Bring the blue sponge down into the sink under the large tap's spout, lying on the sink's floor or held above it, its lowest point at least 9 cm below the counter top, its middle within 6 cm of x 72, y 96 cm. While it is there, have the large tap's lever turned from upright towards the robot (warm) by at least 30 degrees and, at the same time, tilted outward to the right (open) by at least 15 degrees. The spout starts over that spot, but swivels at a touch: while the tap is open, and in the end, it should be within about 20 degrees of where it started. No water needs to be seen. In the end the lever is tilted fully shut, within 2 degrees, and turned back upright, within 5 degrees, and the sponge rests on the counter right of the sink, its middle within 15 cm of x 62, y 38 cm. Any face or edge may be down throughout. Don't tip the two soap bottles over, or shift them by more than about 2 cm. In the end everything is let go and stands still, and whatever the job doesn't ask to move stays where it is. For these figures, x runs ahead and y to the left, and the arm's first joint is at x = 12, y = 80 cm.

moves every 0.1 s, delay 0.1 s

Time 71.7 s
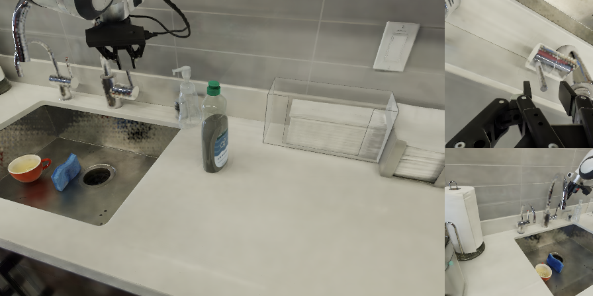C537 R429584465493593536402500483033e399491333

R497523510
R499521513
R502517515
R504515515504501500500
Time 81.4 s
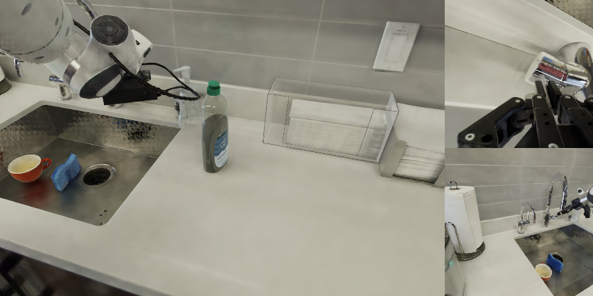C537 R429600465483570569403498477011e419507322

R497489510480504496490
R496488513481504496490
R496487515483504496490
R495486517484503497490
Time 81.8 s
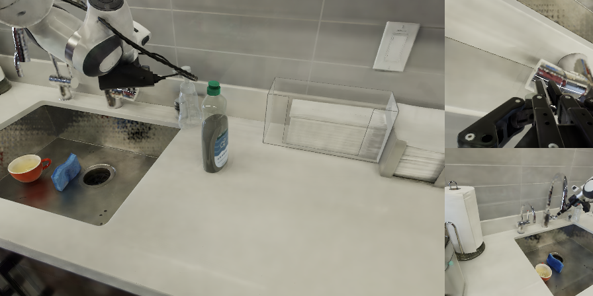C537 R429600465487583554402497480011e410500329

R495487517488503497490
R495487518491502498490
R495488518493502497490
R495488518494501496490
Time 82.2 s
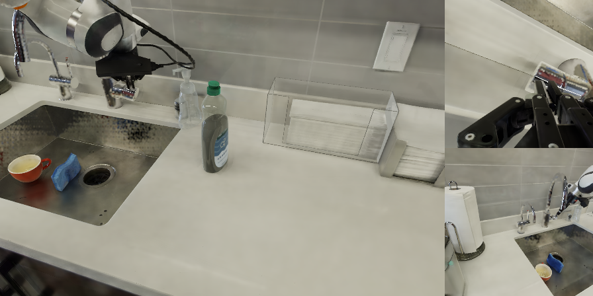C537 R429599465489590541402496481011e404498334

R494488518495501495490
R494488519496501494490
R493488519496501494490
R493487519497501494490
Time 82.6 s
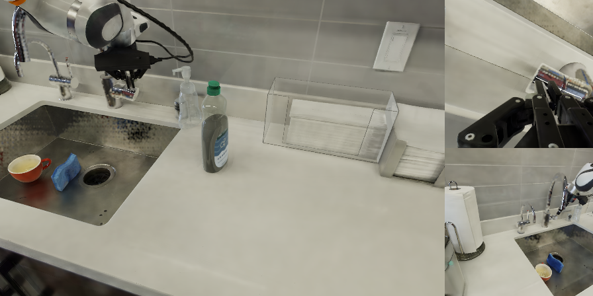C537 R429599466492593535402498482011e401499337

R492487520498501494490
R492487520499500494490
R492488520500500495490
R492488520501500496490
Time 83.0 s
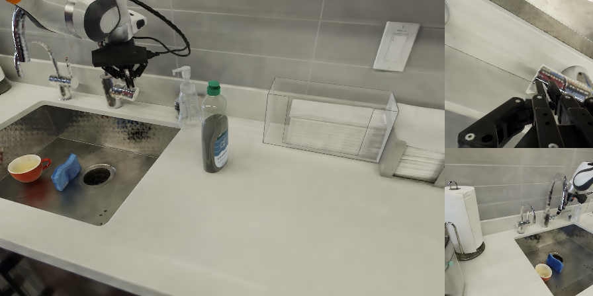C537 R428599466495595530402501482011e399499339

R493488520502500497490
R493488520503500498490
R493488520503500498490
R493489520503500498490
